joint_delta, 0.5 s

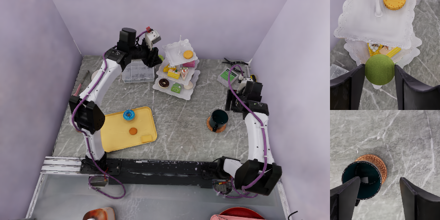R joints -10 67 59 -42 -5 -6, 292 -344 173, 64 -2 -77, -4 -100 -1, 63. L joints -20 112 114 -31 36 18, 473 35 298, 47 -79 -38, -86 -51 -1, 44. Camera -161 -13 972, 46 1 -89, 4 -100 1

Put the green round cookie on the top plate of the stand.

R500500500500500500499 L491647689568446406489
